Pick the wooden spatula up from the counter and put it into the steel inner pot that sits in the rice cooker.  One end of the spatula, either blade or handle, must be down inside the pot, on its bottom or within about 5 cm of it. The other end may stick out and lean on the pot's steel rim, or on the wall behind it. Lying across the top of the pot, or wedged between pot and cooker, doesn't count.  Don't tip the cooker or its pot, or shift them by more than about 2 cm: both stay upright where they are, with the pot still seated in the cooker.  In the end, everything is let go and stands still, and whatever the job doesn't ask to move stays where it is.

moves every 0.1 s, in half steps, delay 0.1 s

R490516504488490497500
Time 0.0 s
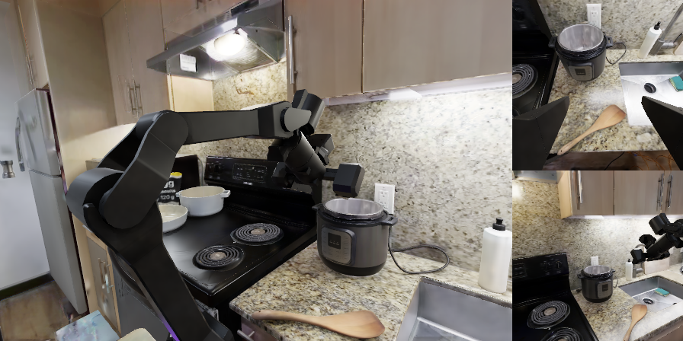C509 R541537388552565556573500432087

R478530506479482493500
R460556512460464488500
R448574515446450484500
R439590518435438480500
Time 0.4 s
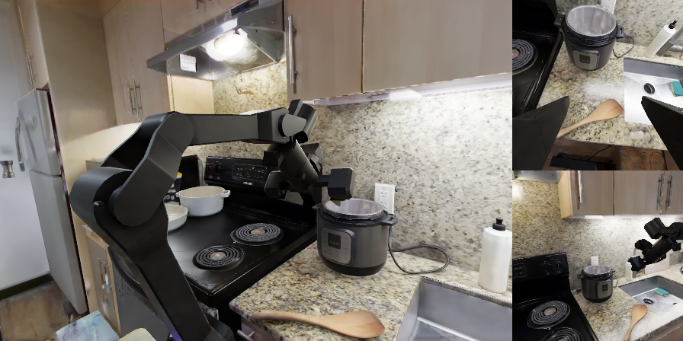C509 R533547390544575550586481453086

R437596517434432477500
R439598518434428477500
R441596517436426478500
R446596516437424480500
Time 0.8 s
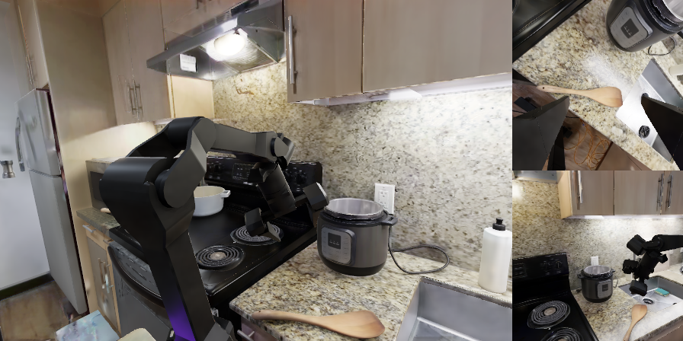C509 R520566393535588532590459514086

R448596515439422481500
R453598515440422482500
R455600514440422482500
R467596512444428483500
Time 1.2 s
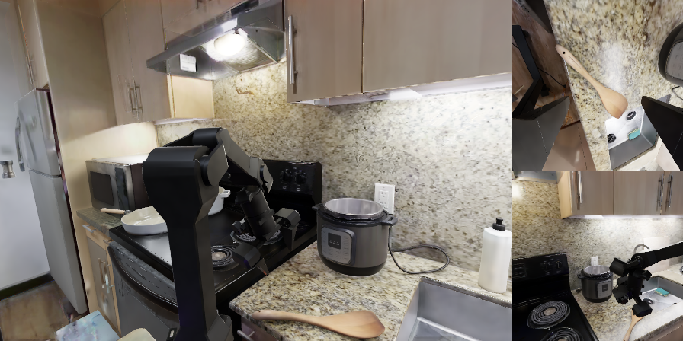C509 R511583395532594514566467567086

R475594509445432486500
R487580505454446490500
R497568503462458493500
R506546502474474496500
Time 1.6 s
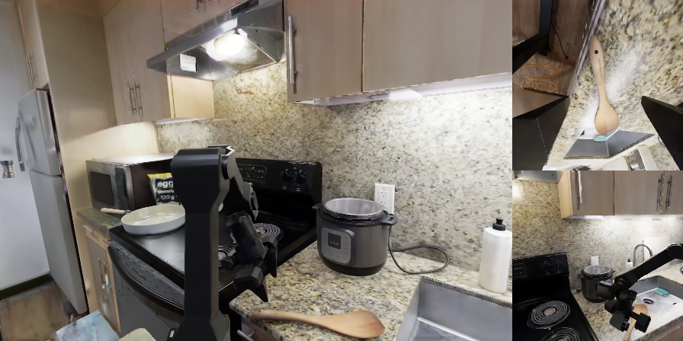C509 R507603396538593494525496597086

R508530501482484497500
R506512500492492499500
R503504499
hold
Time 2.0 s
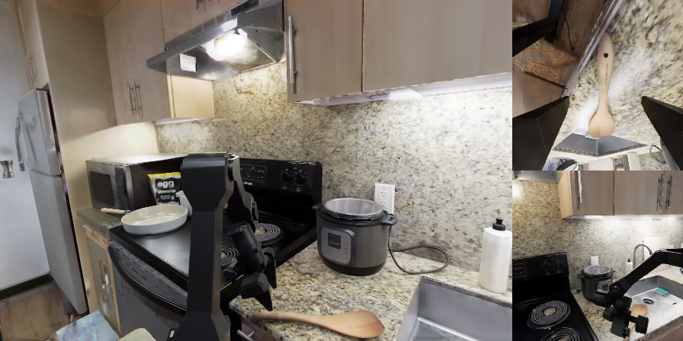C509 R508607396539591489518504598086

hold
hold
hold
R506516502502500501460
R510534502503498499460
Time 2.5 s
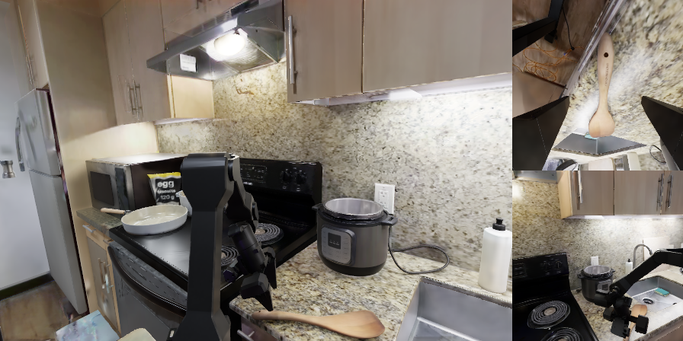C509 R508607396539592490518503598071

R513546501504498500474
R515548500
R515540500504500502509
R511534500
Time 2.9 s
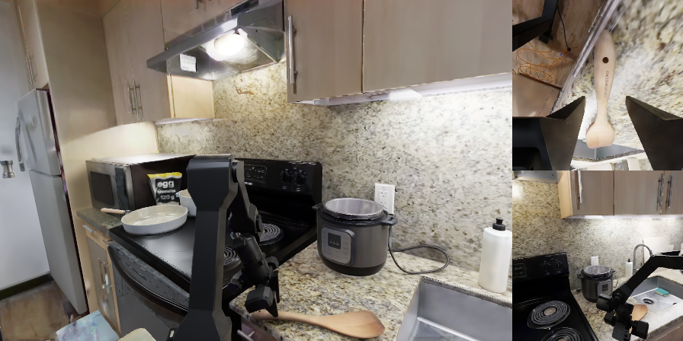C509 R511616396539592493517501599043

R506524500
R506516500
R504508500
R501504498
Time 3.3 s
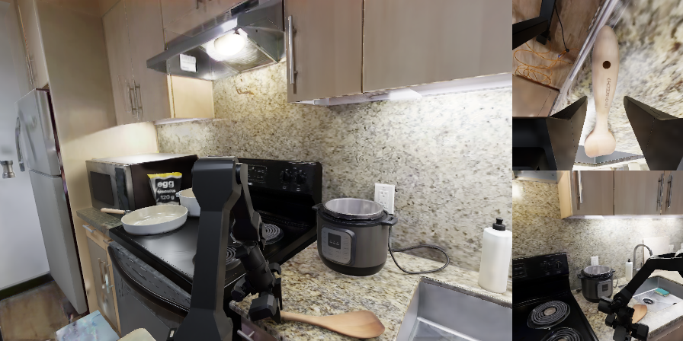C509 R512620396539592493517500599043

hold
hold
hold
R499500502503500499460
R500500500503500499460
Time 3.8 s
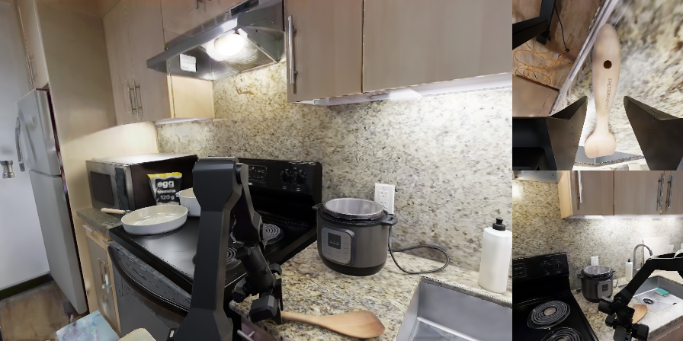C509 R512620396539592493517500599029

R500500500500500500471
R502498501500500500484
R500500500500500500485
R500502500500500500485
